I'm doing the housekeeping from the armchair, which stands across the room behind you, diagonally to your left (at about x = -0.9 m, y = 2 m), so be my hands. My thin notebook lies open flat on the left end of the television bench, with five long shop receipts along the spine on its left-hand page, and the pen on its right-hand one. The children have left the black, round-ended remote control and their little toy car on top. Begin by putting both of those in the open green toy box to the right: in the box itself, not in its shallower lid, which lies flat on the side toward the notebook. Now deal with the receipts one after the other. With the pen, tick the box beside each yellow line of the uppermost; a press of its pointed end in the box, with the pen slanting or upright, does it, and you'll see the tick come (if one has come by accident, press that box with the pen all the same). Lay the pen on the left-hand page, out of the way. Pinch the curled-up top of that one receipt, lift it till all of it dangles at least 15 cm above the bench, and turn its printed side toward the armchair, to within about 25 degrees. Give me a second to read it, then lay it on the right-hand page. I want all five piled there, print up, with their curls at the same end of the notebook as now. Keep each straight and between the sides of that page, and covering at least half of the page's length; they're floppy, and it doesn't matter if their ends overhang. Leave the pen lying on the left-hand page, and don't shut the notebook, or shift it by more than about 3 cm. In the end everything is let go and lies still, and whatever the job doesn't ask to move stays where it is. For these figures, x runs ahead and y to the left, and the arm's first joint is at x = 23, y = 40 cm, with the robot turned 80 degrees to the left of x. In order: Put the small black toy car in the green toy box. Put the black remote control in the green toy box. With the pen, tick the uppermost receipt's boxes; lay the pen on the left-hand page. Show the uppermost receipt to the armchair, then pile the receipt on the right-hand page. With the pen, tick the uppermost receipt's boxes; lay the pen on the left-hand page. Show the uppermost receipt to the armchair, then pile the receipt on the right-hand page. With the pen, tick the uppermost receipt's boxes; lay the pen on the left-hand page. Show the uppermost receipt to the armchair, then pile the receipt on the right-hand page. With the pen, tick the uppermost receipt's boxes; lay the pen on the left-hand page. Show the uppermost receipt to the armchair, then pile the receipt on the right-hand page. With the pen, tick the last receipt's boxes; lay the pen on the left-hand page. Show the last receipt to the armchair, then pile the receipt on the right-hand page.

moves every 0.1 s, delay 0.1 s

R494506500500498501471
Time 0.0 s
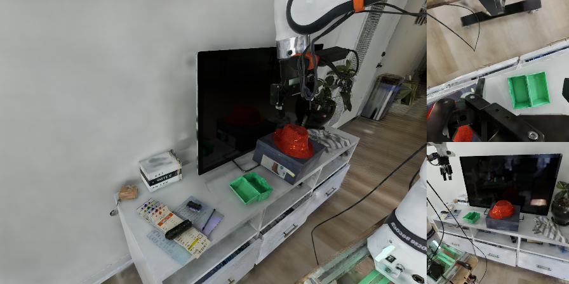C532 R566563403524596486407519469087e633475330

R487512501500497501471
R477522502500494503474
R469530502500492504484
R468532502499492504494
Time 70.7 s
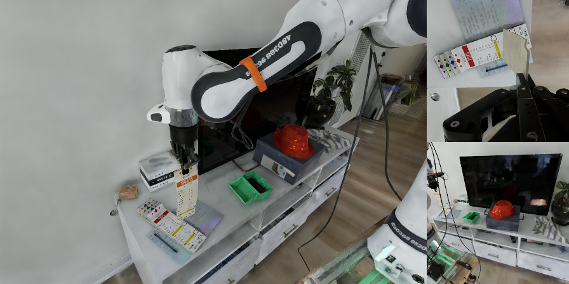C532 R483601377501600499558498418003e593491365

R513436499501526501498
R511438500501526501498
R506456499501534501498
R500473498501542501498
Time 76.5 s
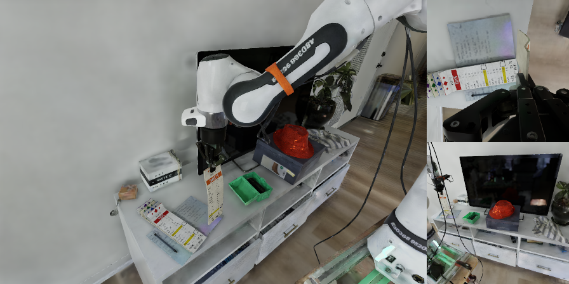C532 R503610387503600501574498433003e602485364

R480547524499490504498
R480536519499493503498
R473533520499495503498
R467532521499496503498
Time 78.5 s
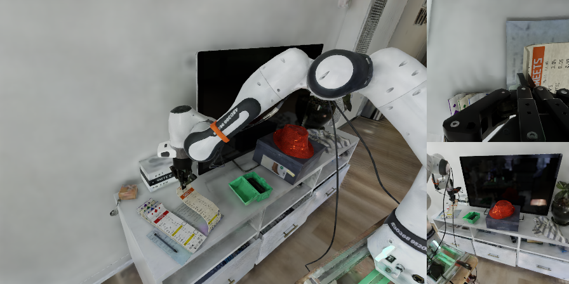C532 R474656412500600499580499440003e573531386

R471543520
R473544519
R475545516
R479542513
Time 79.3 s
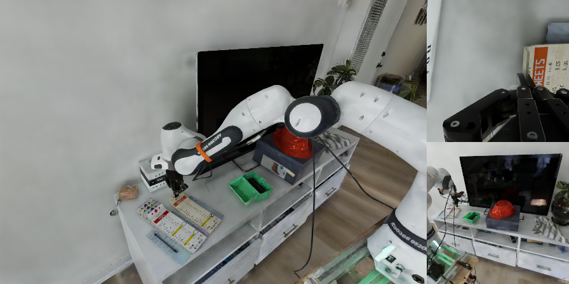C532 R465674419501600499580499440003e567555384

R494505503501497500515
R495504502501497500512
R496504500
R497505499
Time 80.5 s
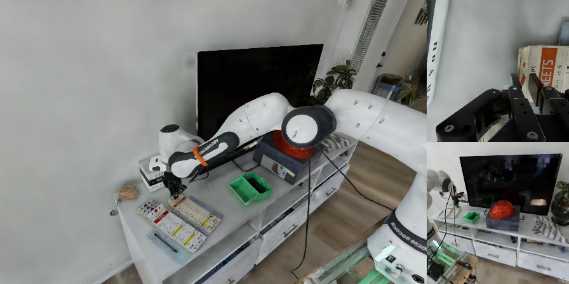C532 R463676419500600500581500442017e565560382

R501463488498511497511
R500462479498518496511
R500471470498524496508
R502479465499526495500
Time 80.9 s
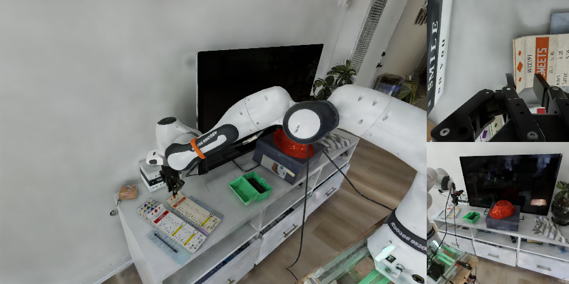C532 R461668418501600498575498434028e565556381

R504485465499528495500
R505487468500528495500
R506486471501529495500
R506485472501529494500
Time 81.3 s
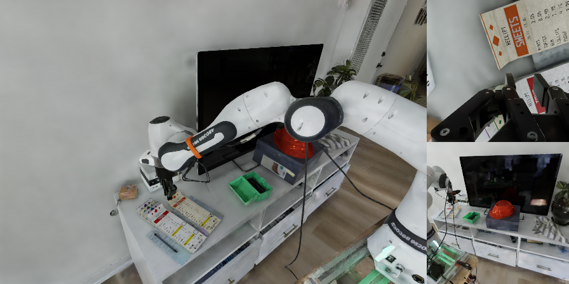C532 R459664407503600495555494417028e563552378

R507484472501529494500
R506484472502529494500
R506484473502529494500
R506484473502529494500
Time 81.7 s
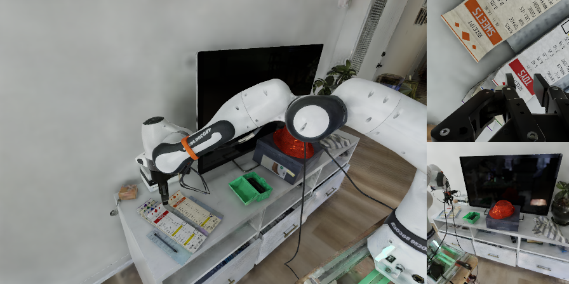C532 R458661399506600493529492405028e561550374

R507485473502529494500
R507485473502529493500
R507485474503529493500
R506485474503529493500
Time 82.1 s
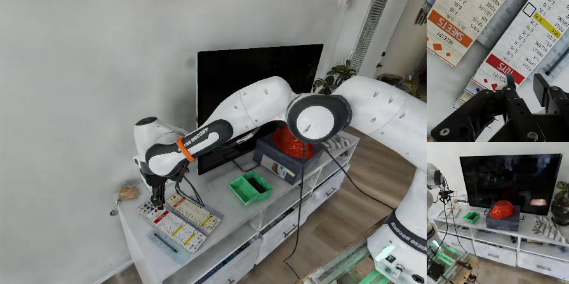C532 R456658390508599491501491400028e560547370

R506485474503529493500
R505485475503529493500
R506488484503521495500
R506489486503520495500
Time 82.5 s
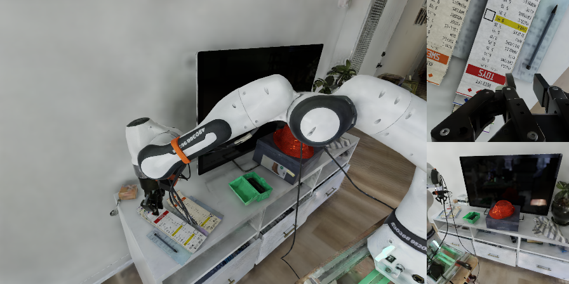C532 R455654380511599490472493404028e559545366

R506490488503519495500
R507491488503519495500
R506492492503514496500
R506492493503512496500
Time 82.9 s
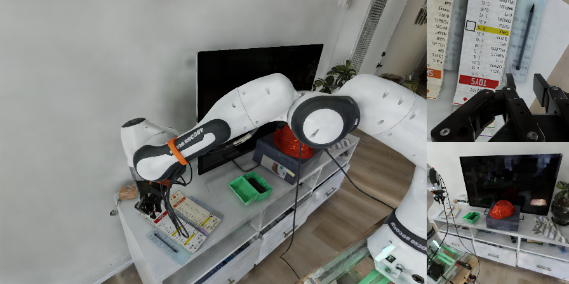C532 R455653376511599489459495409028e558545364

R506492494502511496500
R506492494502512496500
R505492494502512496500
R505493494503511496500
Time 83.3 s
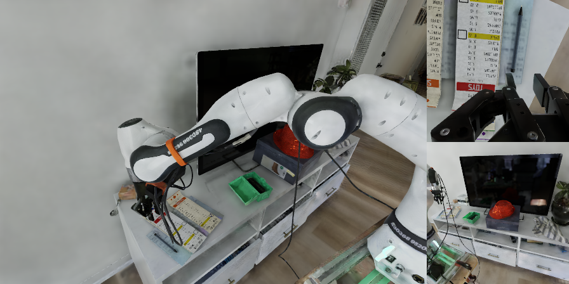C532 R455652373513599489449496414028e558544362

R505493494503511497500
R505494497503508497500
R506495500502506498500
R507496502502504498500
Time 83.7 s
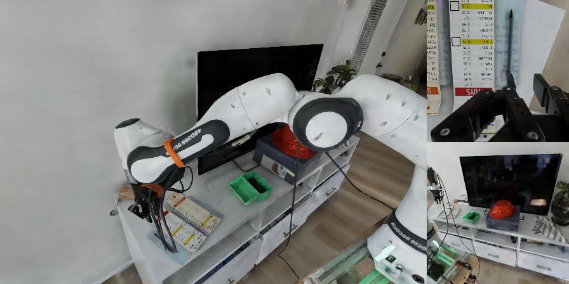C532 R454651371513599489444498417028e557544361

R507496503501504498500
R507496503501503498500
R507496503502503498500
R507496502501502498500
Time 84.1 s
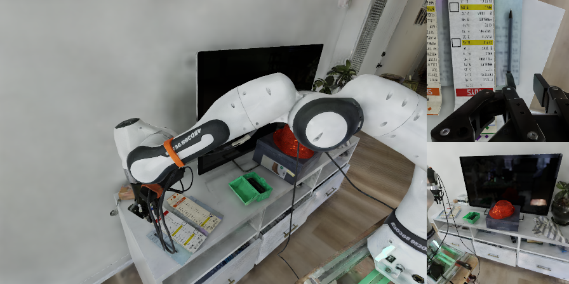C532 R454651371513599489443499418028e557544361

R506497501
R506499500
R504500500
R503501500
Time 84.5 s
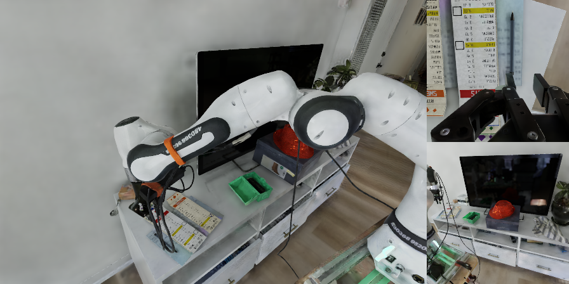C532 R456650371515598489441500419028e558543361

hold
hold
R499501501
R498500502
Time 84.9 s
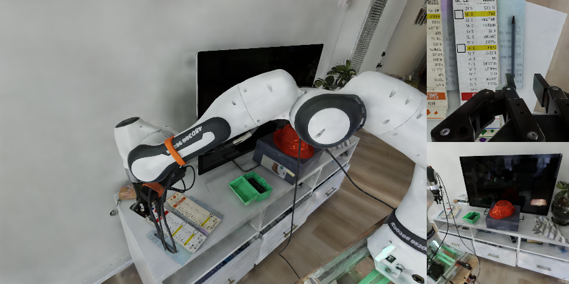C532 R457650371515598489442500419028e558542361

R498500502
R498500502
R498501501
R498501500
R498501500
R498501500
R498501500
R498501500
R498501500
R498501500
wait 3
R504511495
R508522492
R514534488
R519542486
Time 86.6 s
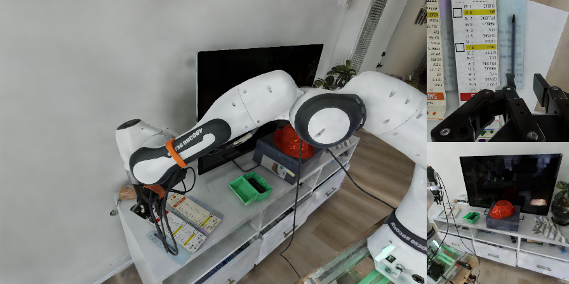C532 R457653371514598490442500419028e558542361

R519541486
R518539488
R516535490
R511525493
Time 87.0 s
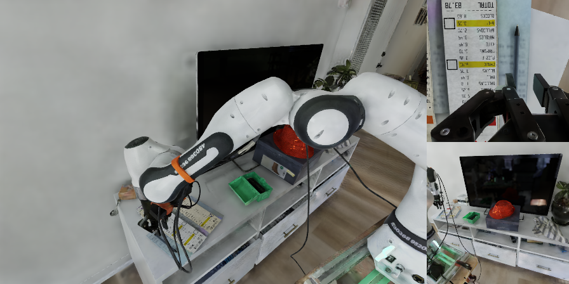C532 R463666366514598489443499418028e558543361

R507523496
R503521498
R501519499
R500519500
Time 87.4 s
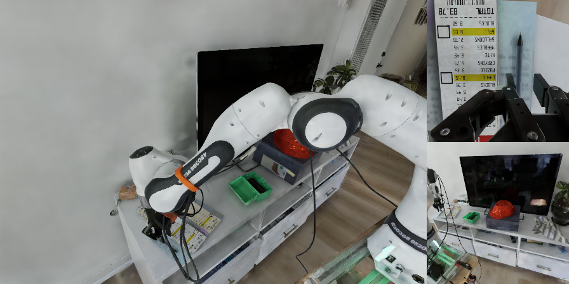C532 R465672365515598489443499418028e557545361

R498517501
R497516501
R496512502
R495512502
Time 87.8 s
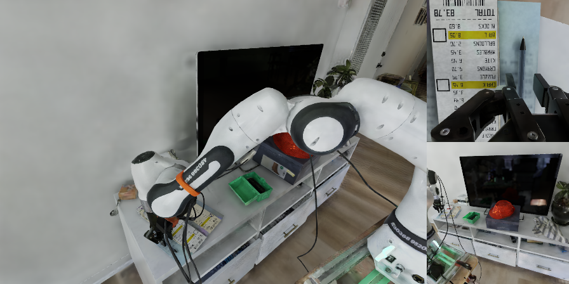C532 R466675365515598489443499418028e557547361

R495512502
R495513502
R495513502
R495510502
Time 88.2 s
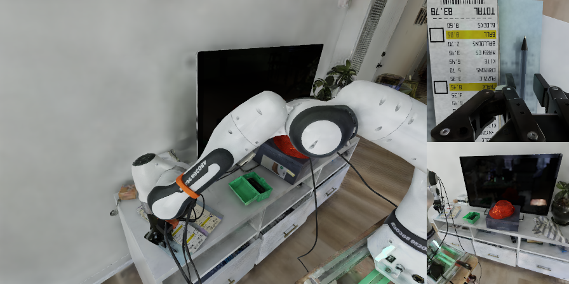C532 R466677365515598489443499418028e557549361

R495508502
R495506502
R495505502
R495505502
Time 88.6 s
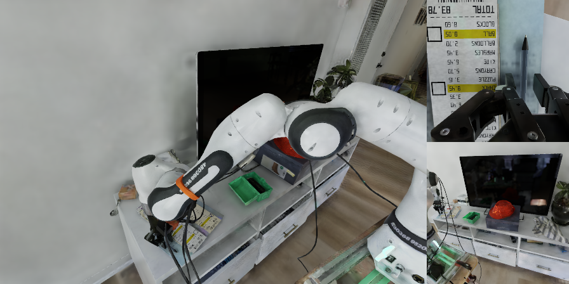C532 R465678365515598489443499418028e557550361

R497505502
R498504501
R500502502
R501502502
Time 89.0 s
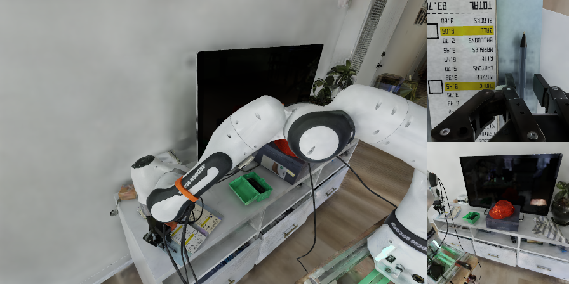C532 R464679365514598489442499419028e557551361

R502502501
R503502501
R503501501
R503501501
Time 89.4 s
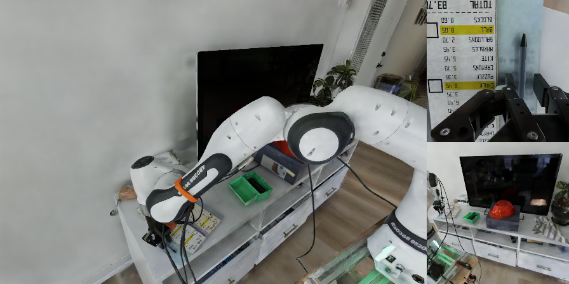C532 R464679365514598490442500419028e556552361

R503501501500499499472
R503501501500499499472
R503502501500499499476
R503502499500499500485
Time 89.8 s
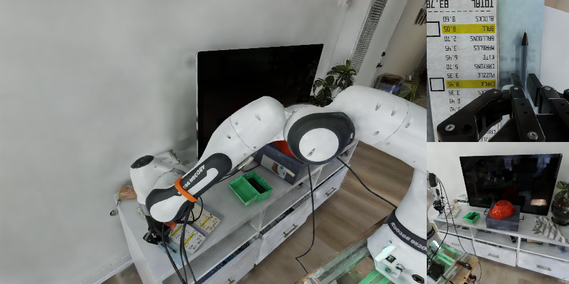C532 R464679366514598490442500419011e556552361

R502502497500499500493
R502502497500499500493
R502502497500499500493
R502502497
R502502497
R502502497
R502502497
R502487497
R502473497
R505458501501500503493
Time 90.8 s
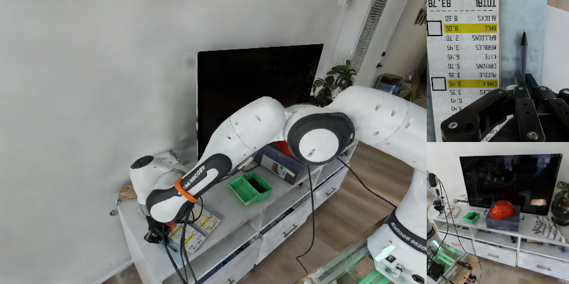C532 R464679366514599491442501418007e556551360

R509443504504500506493
R516444511508500511493
R526451517511501515493
R536462519512501517493
